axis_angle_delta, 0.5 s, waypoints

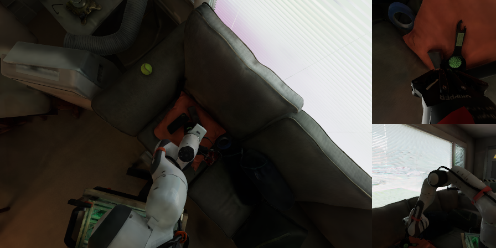R 607 -226 202, 38 -9 -92, -29 93 -21, 5. Camera 556 -174 1133, 7 2 -100, 24 -97 0

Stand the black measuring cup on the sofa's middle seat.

position: -2.7 -2.0 4.4; rotation: 0.57 0.61 -0.55 1.3; gripper: 0.0
